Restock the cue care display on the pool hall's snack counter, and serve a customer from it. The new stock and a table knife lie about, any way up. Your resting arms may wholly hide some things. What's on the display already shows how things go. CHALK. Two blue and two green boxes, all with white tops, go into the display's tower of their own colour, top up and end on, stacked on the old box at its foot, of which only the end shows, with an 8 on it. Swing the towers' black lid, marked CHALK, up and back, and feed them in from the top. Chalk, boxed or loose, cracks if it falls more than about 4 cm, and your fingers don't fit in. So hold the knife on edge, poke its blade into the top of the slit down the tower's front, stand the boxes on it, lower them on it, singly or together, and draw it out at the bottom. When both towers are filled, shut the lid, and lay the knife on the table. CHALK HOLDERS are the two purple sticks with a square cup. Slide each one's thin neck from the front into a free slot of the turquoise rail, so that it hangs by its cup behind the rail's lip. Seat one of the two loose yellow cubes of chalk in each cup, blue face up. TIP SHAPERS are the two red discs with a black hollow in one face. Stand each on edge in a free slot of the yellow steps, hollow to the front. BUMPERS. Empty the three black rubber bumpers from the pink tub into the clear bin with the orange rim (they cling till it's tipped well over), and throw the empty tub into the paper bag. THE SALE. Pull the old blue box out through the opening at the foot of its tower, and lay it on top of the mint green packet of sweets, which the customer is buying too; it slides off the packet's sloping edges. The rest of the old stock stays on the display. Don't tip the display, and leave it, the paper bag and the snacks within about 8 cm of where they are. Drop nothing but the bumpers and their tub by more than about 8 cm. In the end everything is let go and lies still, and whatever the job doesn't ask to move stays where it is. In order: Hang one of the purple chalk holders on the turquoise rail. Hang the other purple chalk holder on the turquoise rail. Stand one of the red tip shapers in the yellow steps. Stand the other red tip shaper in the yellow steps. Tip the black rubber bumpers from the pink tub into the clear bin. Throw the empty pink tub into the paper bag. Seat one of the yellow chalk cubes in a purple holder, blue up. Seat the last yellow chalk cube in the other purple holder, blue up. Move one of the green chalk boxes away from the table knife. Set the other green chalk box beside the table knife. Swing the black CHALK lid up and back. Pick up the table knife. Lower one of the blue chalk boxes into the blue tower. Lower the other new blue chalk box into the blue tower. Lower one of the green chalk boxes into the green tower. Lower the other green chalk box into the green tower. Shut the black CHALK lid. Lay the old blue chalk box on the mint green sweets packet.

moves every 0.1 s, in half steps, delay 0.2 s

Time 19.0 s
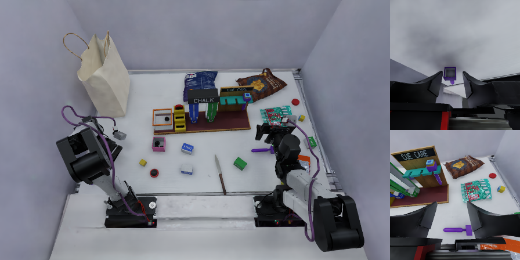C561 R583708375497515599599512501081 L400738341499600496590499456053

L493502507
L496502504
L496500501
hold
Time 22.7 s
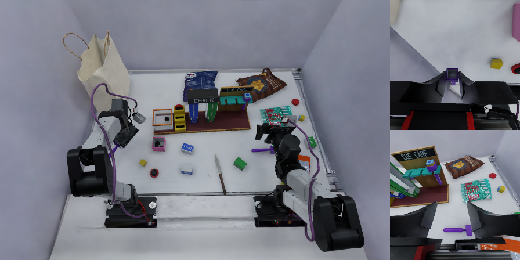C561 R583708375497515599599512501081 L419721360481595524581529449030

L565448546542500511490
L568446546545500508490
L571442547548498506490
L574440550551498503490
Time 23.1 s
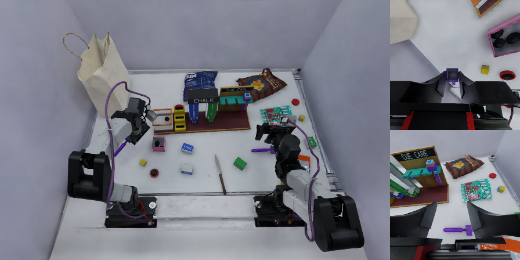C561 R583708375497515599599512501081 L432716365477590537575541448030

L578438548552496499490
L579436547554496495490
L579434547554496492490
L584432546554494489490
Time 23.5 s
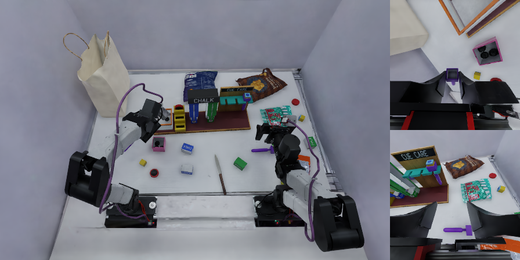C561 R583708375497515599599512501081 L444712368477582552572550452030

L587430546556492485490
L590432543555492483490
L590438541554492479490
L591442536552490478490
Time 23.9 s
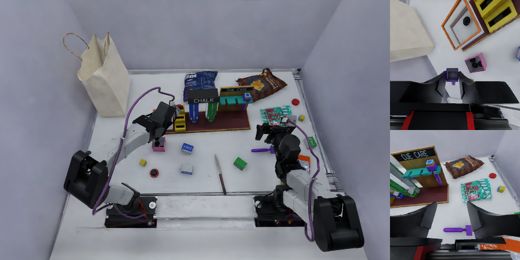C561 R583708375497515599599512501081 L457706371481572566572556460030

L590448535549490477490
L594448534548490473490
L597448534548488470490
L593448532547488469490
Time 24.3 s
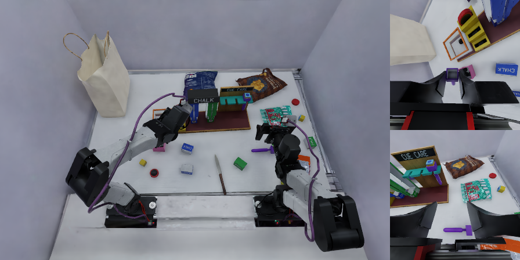C561 R583708375497515599599512501081 L469703373485563576575557467030

L597448531546486467490
L598450528544486466490
L593452527543486464490
L596454524541486461490
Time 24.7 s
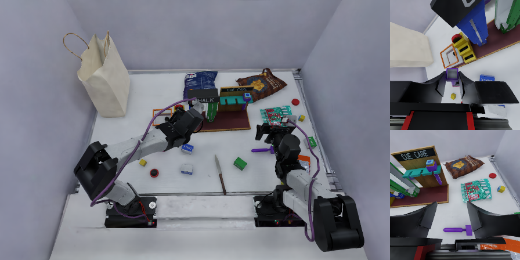C561 R583708375497515599599512501081 L484700376490551585581554477030

L595456523539486460490
L595454523538486461490
L597458521536486460490
L597460518534486459490
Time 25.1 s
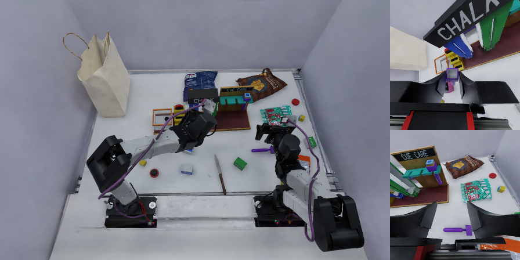C561 R583708375497515599599512501081 L498699378494541591587546485030

L591460518534486459490
L593460517532486458490
L594458518531486456490
L588456518529486458490
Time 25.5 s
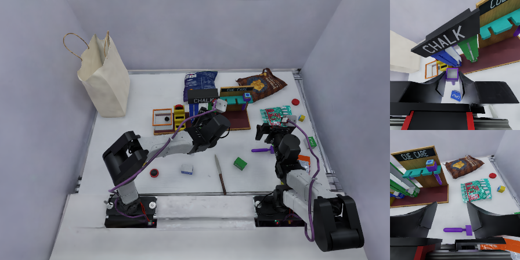C561 R583708375497515599599512501081 L510699380495534594592538491030

L591452518530486455490
L590450519530484455490
L584450519528486456490
L587462519525488459490
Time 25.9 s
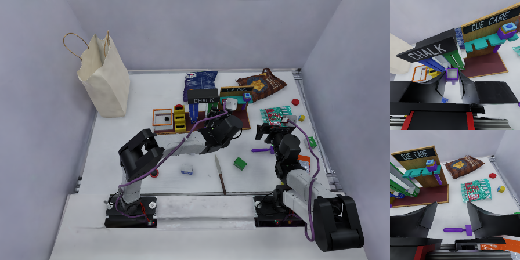C561 R583708375497515599599512501081 L525697383496524597597524498030

L585472518522488462490
L583478518519490464490
L584484522518492466490
L575486524515492468490
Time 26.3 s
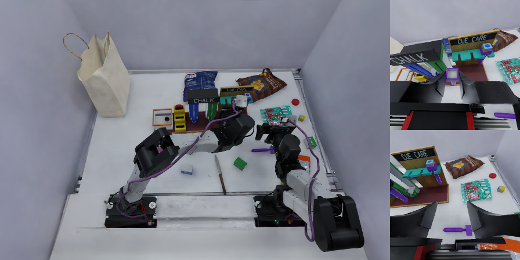C561 R583708375497515599599512501081 L538696387495517599599511503030

L569484527514494471490
L551486530511494477490
L532486530510494481490
L521484530509494484490
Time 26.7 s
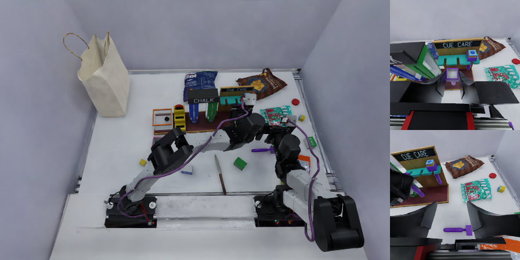C561 R583708375497515599599512501081 L549698392495513599600502504030

L514482525508496485490
L503486524506496489490
L497490521505496493490
L496492520503498495490
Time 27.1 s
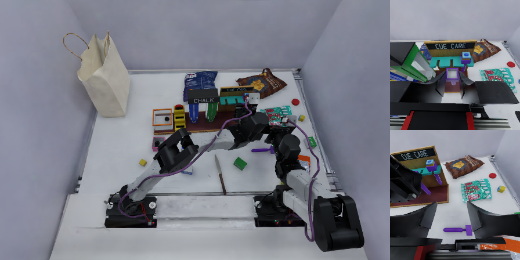C561 R583708375497515599599512501081 L552699394495512599600499505030

L498496515502498496490
L498500515501500499490
L498502515
L499500511
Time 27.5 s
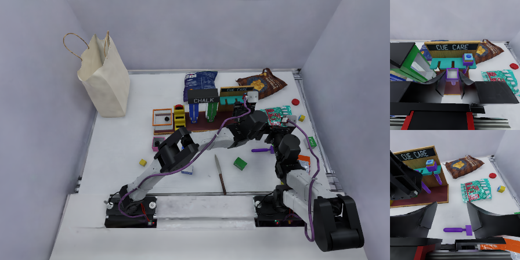C561 R583708375497515599599512501081 L551700396494512599600500506030

L502496509
L502494506
L504494504
L504492504
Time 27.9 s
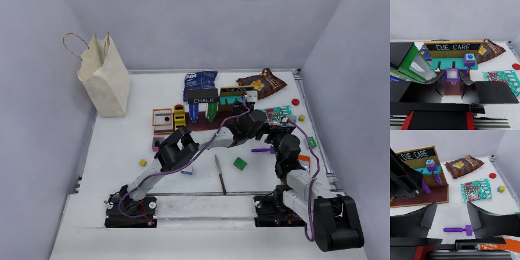C561 R583708375497515599599512501081 L551701397493513599600500507030

L504492504
L504494504
L501494504
L501496504
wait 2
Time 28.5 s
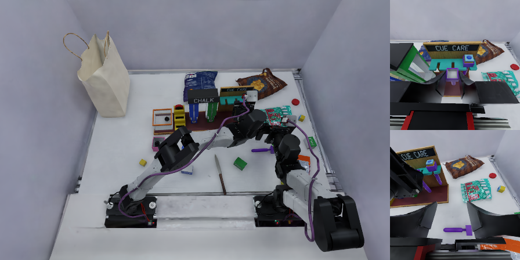C561 R583708375497515599599512501081 L551700398494512599600499506030

hold
hold
hold
L499502511497502503490
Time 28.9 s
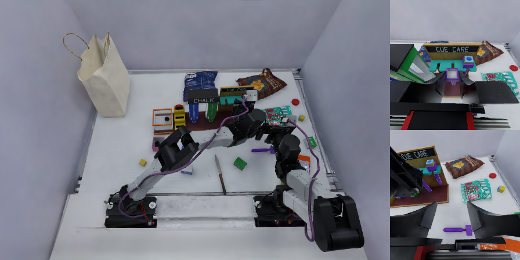C561 R583708375497515599599512501081 L551700398494511599600498506030

L500502524
L498502537
L496500541
L496498528
L500496521
L502494514
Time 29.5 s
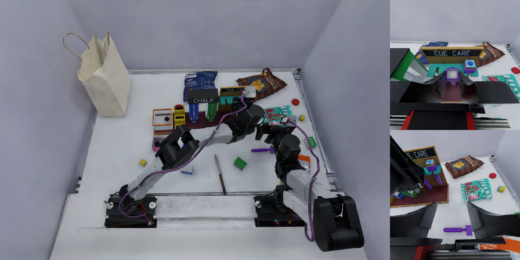C561 R583708375497515599599512501081 L551701403494512599600498506030

L502494517
L499494520499500501490
L498500518
L498504515
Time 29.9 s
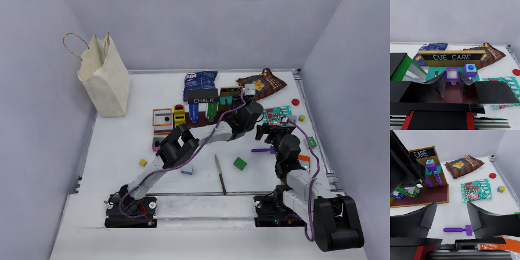C561 R583708375497515599599512501081 L551700407495512599600498506030

L498506510
L501502507
L501496504
L500494503
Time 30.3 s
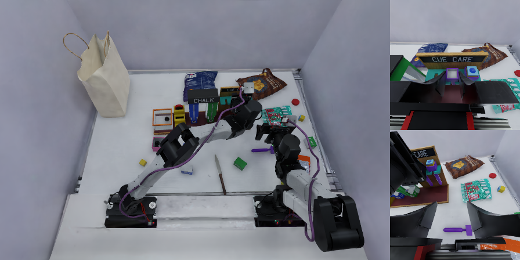C561 R583708375497515599599512501081 L550702409495512599600498506031

L500494503
L501494501
L500494500
hold
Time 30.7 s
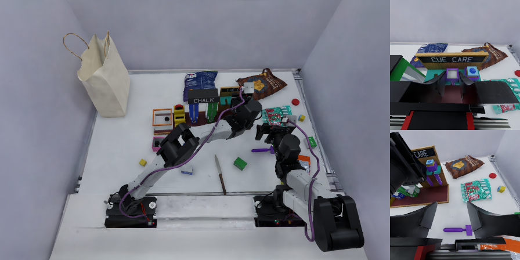C561 R583708375497515599599512501081 L551701409495512599600498506031

hold
hold
hold
hold
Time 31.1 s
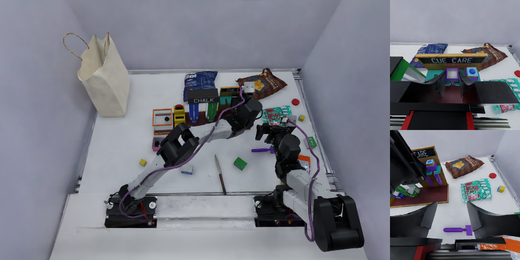C561 R583708375497515599599512501081 L550701409495513599600499506031

hold
hold
L500498500500500500514
L500498500500500500509
L500498500500500500507
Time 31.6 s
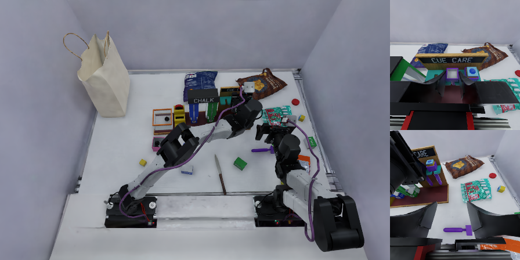C561 R583708375497515599599512501081 L550701409495513599600499506031

hold
hold
hold
R499516493487502509460 L499490490501498499500
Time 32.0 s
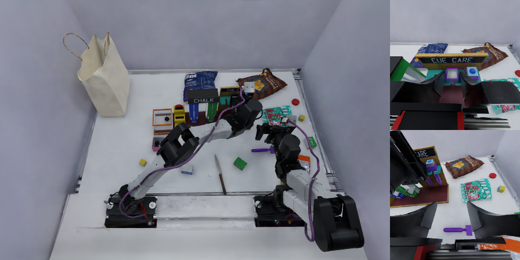C561 R583708375497515599599512501081 L550701409495513599600499506039

R497532484473504518460 L497482479
R497538479463508528469 L498472467502496496500
R497530481460510533500 L495462459503494495500
R498516486461514535500 L490452450505494493500
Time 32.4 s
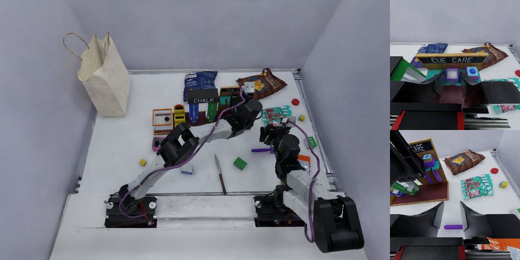C561 R583713372498524597598517498041 L550701409494513599600499506039

R497512484460516536500 L489442440506496489500
R495512483458518537500 L480440432505498490500
R496508480459520539500 L470444427503500492500
R498508480461522537500 L456456421500504497500
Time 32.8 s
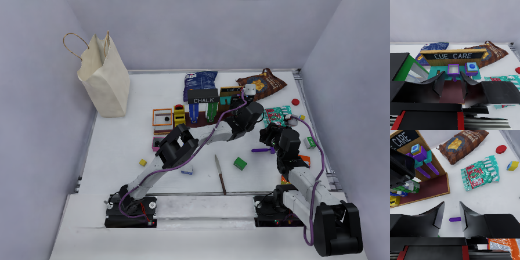C561 R582715371499541591594531487039 L550699403494513599600501505039

R497512479461522535500 L448466415497508503500
R498512483467518526500 L457472431499506501500
R497510484469518525500 L459476432497510503500
R498506486470520524500 L454486431493514507500
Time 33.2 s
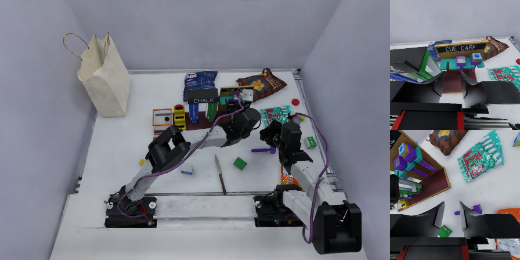C561 R582717368500556583586542472039 L542696392497516599600507502039

R499500490475518523500 L452496431491514511500
R499498490475520523500 L450488426491518511500
R501498489475522523500 L449486425488522511500
R499498487475520520500 L447494429488522513500
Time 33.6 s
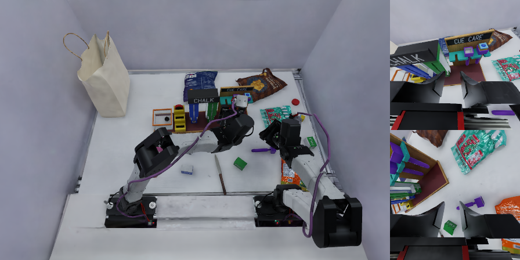C561 R582718366501566575579546459039 L535695384501519598599512496039

R499498487473522521500 L442498431484526515500
R501500486472524522500 L436506434481528514500
R501500489475522520500 L441516440481526514500
R499502487472524520500 L433522461479524513500
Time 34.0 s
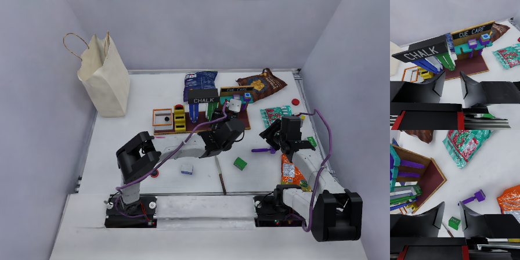C561 R581719365501575566570547446039 L526693376510526596598516485039

R498502486472526520500 L426528480478522511500
R499498487473524518500 L428536489478520511500
R501498486474524515500 L421534511480512510500
R499500484474526515500 L428530521480508507500
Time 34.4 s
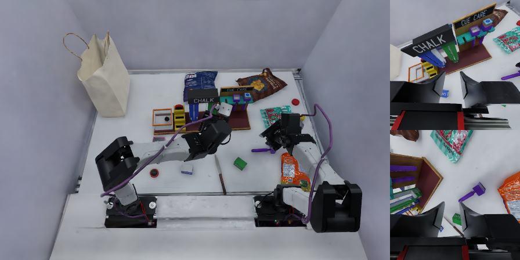C561 R581721363500583556559545433039 L516695372518536592595519474039

R499500484474524515500 L429532526481506506500
R501502483469530517500 L425526530483502507500
R501504480466532516500 L423516528484502506500
R499500484472526514500 L445508517488504505500
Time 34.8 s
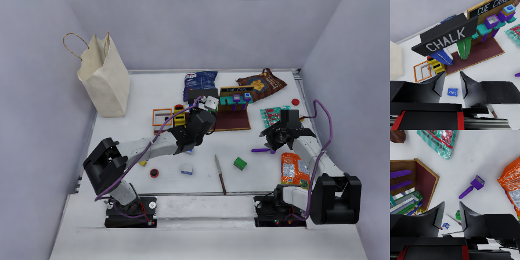C561 R581721362500589546549541423039 L505697378517544588595518473039

R500504482469528514500 L455500513493502504500
R500504479467532514500 L465492509496502501500
R500506479462538515500 L476492506
R500508476459540515500 L483490502
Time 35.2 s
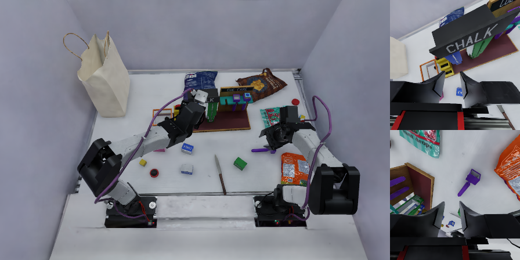C561 R580723360499594534536532412039 L497698382515549586594519473039

R500512476458542513500 L495486497
R501514477460542512500 L500488494
R501518480463538509500 L499488496
R502518485468534507500 L500488497
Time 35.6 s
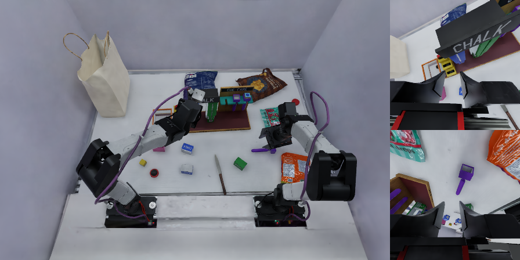C561 R580725359498598518518518403039 L495698383514550585594519473039

R502510487476524506500 L500490497
R501508486481518503500 L500496497
R502506485486512502500
R501508483486508502500 L501506499
